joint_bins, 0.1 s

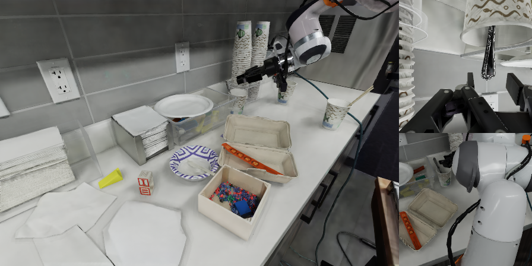R joints -56 30 24 -104 81 136 -125, 691 -302 169, 83 38 -41, -42 91 -1, 45. Camera 376 502 430, 46 -71 -54, -84 -55 0

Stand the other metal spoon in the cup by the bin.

126 125 127 126 127 126 128 130
